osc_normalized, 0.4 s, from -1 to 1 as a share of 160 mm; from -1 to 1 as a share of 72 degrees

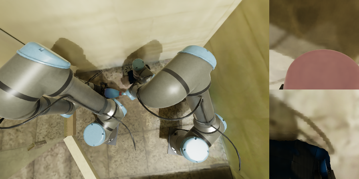R 438 83 45, 0 0 -100, -88 -47 0, 10. L 281 305 82, 3 -55 -84, 100 6 0, 81. Camera 101 11 1059, 24 9 -97, 13 -99 -6

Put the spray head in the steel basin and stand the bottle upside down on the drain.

[-0.167, -0.425, -0.004, 0.000, 0.000, 0.000, 1.00, 0.033, -0.010, 0.180, 0.000, 0.000, 0.000, 0.05]
